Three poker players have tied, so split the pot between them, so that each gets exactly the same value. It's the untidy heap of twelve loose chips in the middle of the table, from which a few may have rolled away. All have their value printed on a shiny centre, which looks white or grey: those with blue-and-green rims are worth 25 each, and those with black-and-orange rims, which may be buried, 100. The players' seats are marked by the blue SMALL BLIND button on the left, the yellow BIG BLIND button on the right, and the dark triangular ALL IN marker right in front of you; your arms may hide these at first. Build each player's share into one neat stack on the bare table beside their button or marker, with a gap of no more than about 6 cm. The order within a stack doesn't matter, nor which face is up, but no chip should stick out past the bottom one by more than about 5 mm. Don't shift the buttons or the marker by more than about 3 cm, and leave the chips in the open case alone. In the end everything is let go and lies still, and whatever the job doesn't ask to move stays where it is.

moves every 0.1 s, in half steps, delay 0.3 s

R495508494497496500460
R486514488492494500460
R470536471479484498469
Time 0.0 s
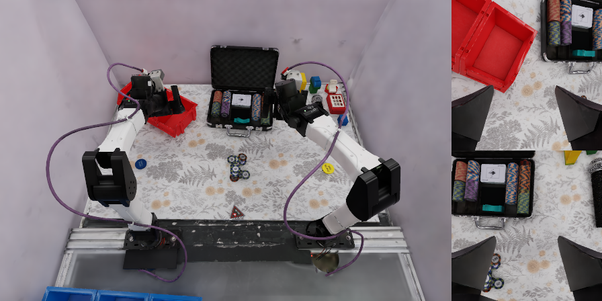C559 R545678402501558582600505496090 L446688412529563572595471488091

R454554458469476496495
R430578437455462493500
R414590424445454491500
R405594414441448487500
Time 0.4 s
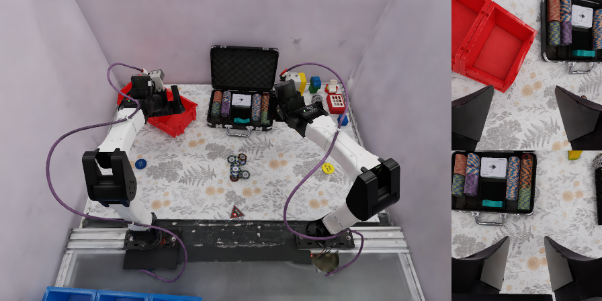C559 R543682399497563577600504500048 L446688412529563572595471488091

R402590411438444484500
R406588410441444481500
R412588410443446477500
R430578420451452477500
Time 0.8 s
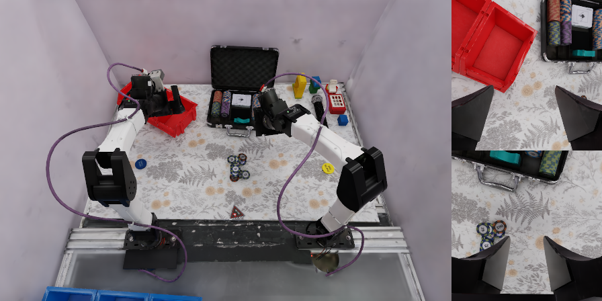C559 R529699387487584553597501522048 L446688412529563572595471488091

R444566432460458478500
R466542452472470485500
R478522468482478490500
R492502486490488495500
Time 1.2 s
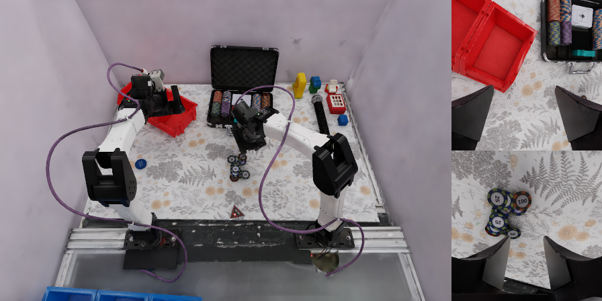C559 R515715374487596525589500546048 L446688412529563572595471488091

R494490497496492498500
R496486501500494500500
R494486503
R496488501
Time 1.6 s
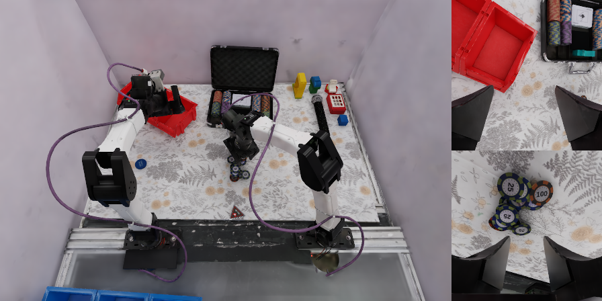C559 R513719370490598516586500552048 L446688412529563572595471488091

R497488503
R497490503
R499494501
hold
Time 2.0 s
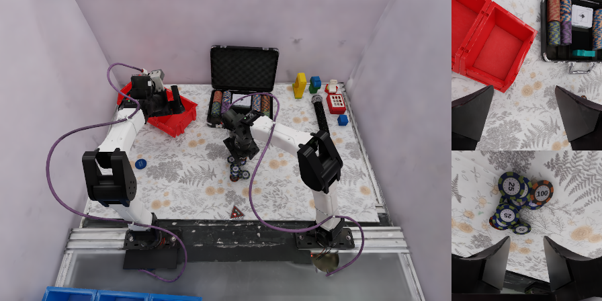C559 R513718370490598516585500553048 L446688412529563572595471488091

hold
hold
hold
hold
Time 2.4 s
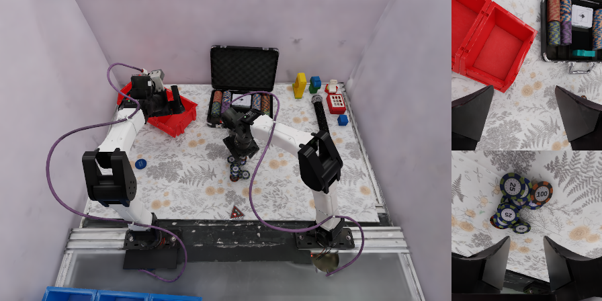C559 R513717371490598517584500554048 L446688412529563572595471488091

R490510495496498498500
R482518492493494498500
R471532486490490498500
R467542479487486495500
R467542479489486497500
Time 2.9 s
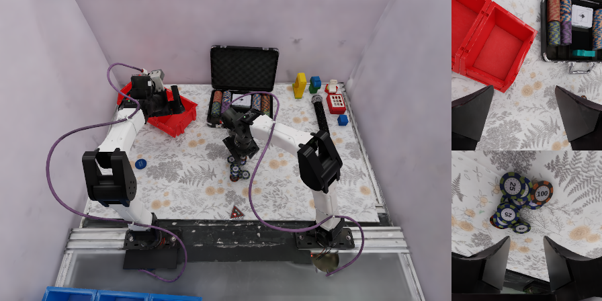C559 R512718371490598515584500554048 L446688412529563572595471488091

R468540484490488495500
R479530492493492498500
R486520500
R494512503
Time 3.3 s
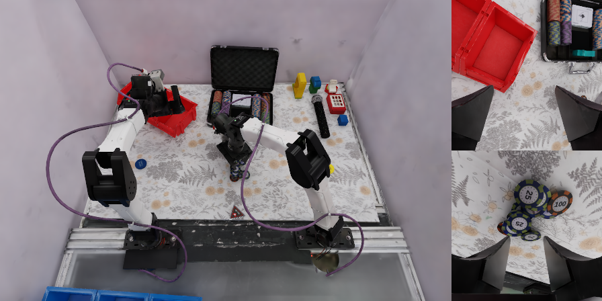C559 R507725368492599508580502560048 L446688412529563572595471488091

R496508504
R494506505
R496506507
R494506508
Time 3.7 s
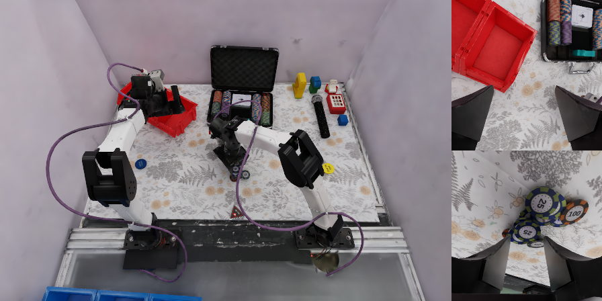C559 R505728367493600506579502562048 L446688412529563572595471488091

R494504508
R494504508
R494502508
R494502508
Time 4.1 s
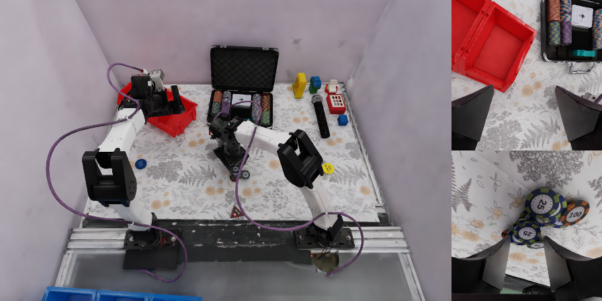C559 R505729367493600505579502562048 L446688412529563572595471488091

R494502508
R494502508
R496502507
R497502506
hold
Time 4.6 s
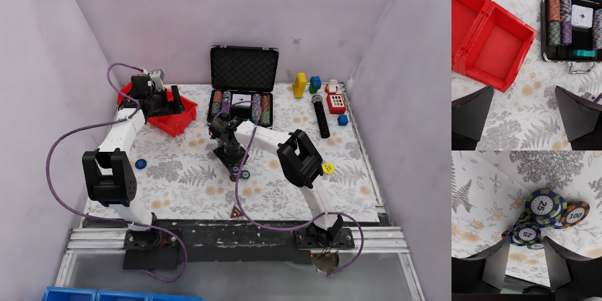C559 R505729367493600506579502562048 L446688412529563572595471488091

hold
hold
hold
R503502500
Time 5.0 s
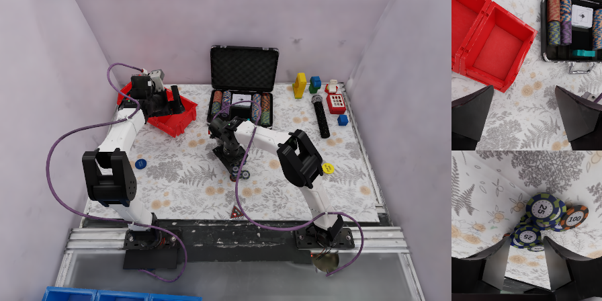C559 R504729368492599507579502562048 L446688412529563572595471488091

R501504499
R501504499
R503504500
R503502500
R503502497
R503502497500500500479
R503502497500500500479
R504502499500502500485
R503502497499502499490
R503502497499500499490
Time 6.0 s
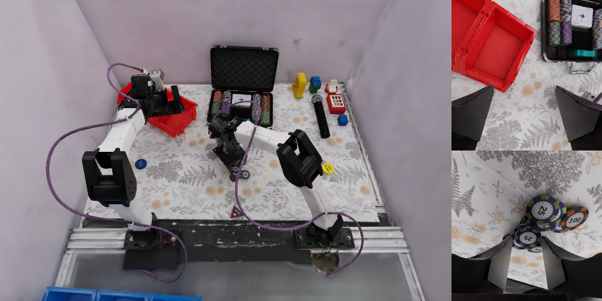C559 R504729368491599507579502562038 L446688412529563572595471488091

R503502497499500499490
R503502497
R503502497
R503486497 L500500500500500500460
R503470497 L500500500500500500460
R503450497 L507504496499502501467
R501432499 L514508492494506503495
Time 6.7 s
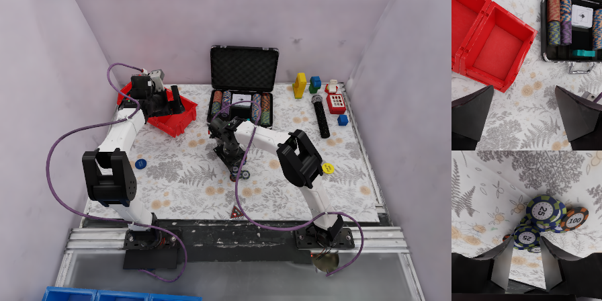C559 R504729368491599507579502562038 L446688412529563572595471488080

R508426503503504503490 L536520477489512505500
R520430503503506503490 L556530466483520511500
R558444500506516503490 L581544451475530518500
R588448500507522504490 L594554442470538520500
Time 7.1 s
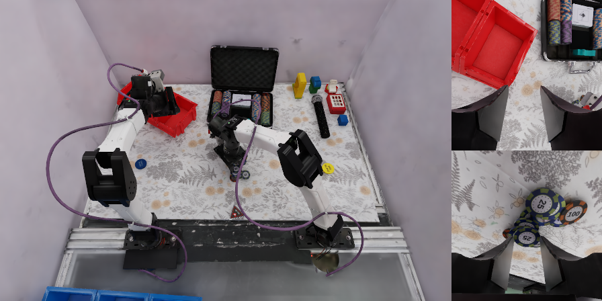C559 R504726367493600506579502562038 L447689411529564571595471488048

R629456496508532506490 L601558435467540526500
R645458508513540507490 L601554435468542527500
R657466514517546509490 L600552431471542530500
R658472518518546508490 L597552431469542532500
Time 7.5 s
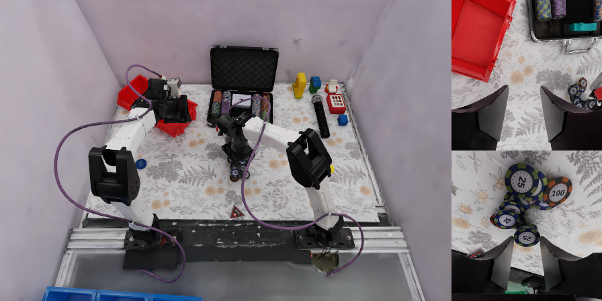C559 R518723365495600504583502555038 L461697403534576555594475476048

R659478517520546506490 L594554430471542533500
R659480517520544503490 L594554430471542536500
R657486517520540501490 L588558430474540536500
R654492517518536499490 L581558431476538536500
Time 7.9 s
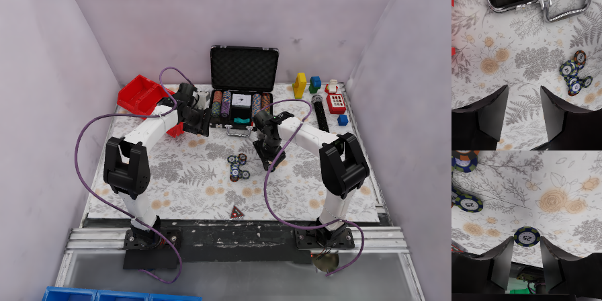C559 R546721365495600508595502531038 L479706392533588534589483458048

R631500516516528496490 L565556441481532532500
R613506514513520496490 L551552452484528529500
R575506515513510496490 L531536468488520522500
R552502514511504497490 L519524479494514517500
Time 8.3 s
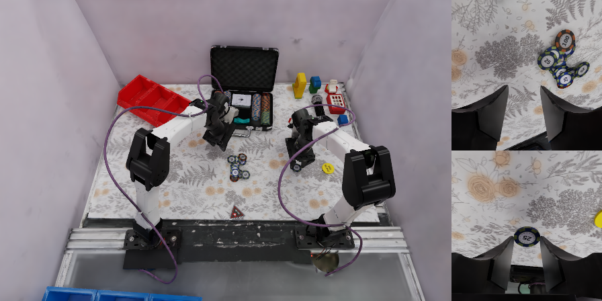C559 R571721365497599513600502506038 L495716382524596516581490442048

R525494515511498497490 L506506489497508511500
R511488517511496497490 L502496496498506507500
R502486514510496499490 L500492500
R500486511509498497490 L500494500
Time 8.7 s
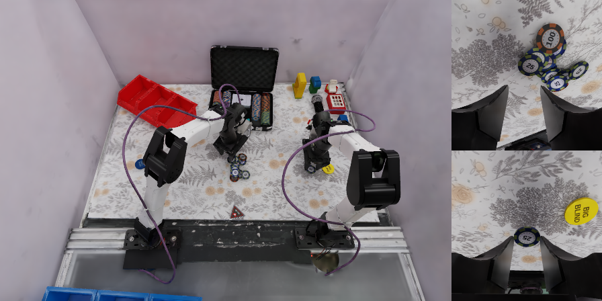C559 R582724365499599515600501499038 L499723377516598509577493436048

R500486508507498499490 L499496499
R500486508507498499490
R500488508507498499490
R501490507506498497490
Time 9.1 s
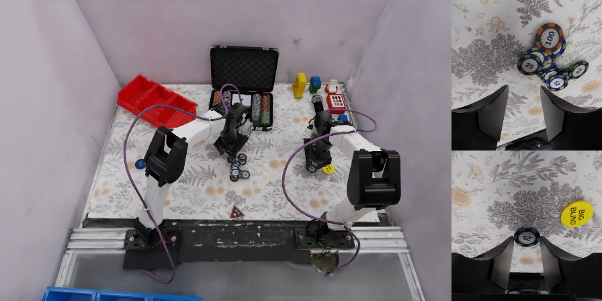C559 R582724366499599516600501500038 L499722377516598509577494436048

R500496506
hold
hold
hold
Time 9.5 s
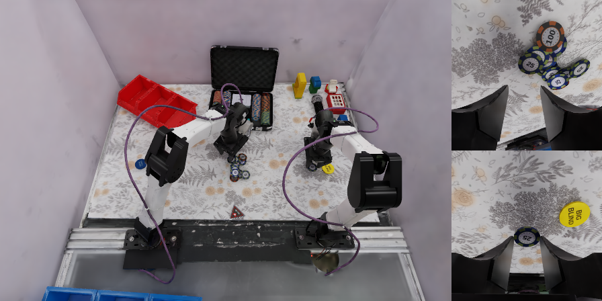C559 R582722367499598519600501500038 L499722377514599509576494435048

hold
hold
hold
hold
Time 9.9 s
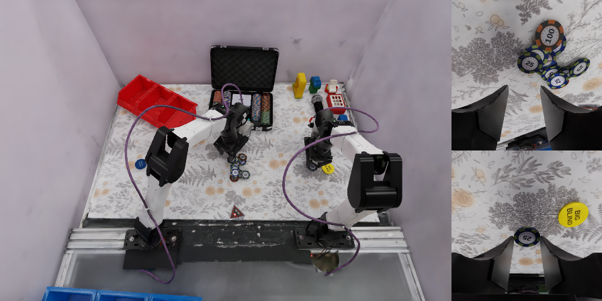C559 R582722367500598519600500500038 L499722377514599508576495435048

hold
R500514503 L510512505497500503500
R500526508 L518522508496502507500
R500538511501500501490 L524532508493502510500
R500548508 L521538502488504514500
R500548506 L510530496488502511500
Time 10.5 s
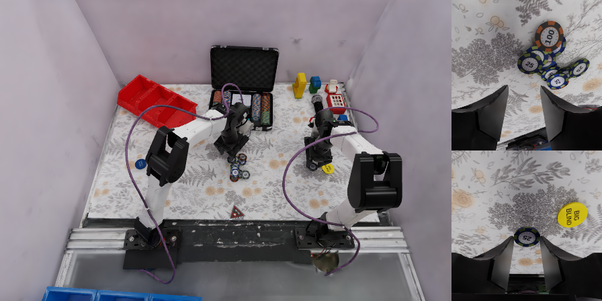C559 R582722368500598521600500500038 L501722379514599508575495434048

R498540507 L502520496493500507500
R498534507 L493512493496498504500
R498530504 L493506496
R500526503 L494506497
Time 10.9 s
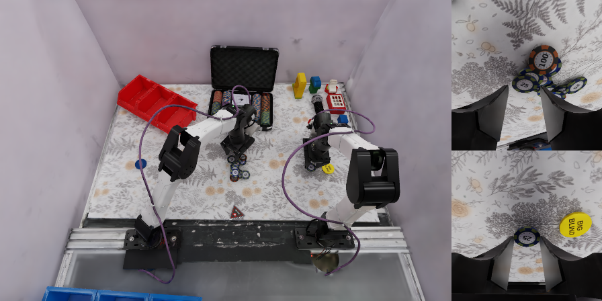C559 R582728369500598520600500500038 L505729380510599504574495433048

R500524500 L496508498
R500520497 L496510498
R500518494 L496510498
R499516493 L496508498
